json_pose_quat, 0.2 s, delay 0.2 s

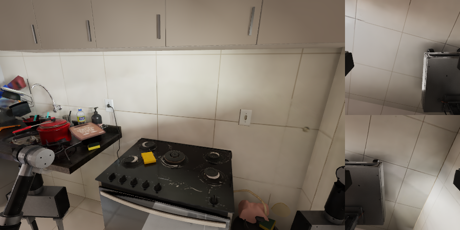R 463 -416 103, 4 1 -100, 1 -100 -1, 82. L 540 415 109, 2 1 -100, -3 -100 -1, 82. Base. Head 0 17. Camera 126 -1 643, 96 0 -29, 0 -100 1
{"right": {"position": [0.463, -0.416, 0.103], "rotation": [0.005, -1.000, -0.004, -0.020], "gripper": 0.082}, "left": {"position": [0.540, 0.415, 0.109], "rotation": [0.004, -1.000, 0.014, -0.009], "gripper": 0.082}, "base": [0.000, 0.000, 0.000], "head": [0.000, 0.298]}

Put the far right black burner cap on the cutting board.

{"left": {"position": [0.540, 0.416, 0.109]}, "base": [0.017, 0.010, -0.033]}
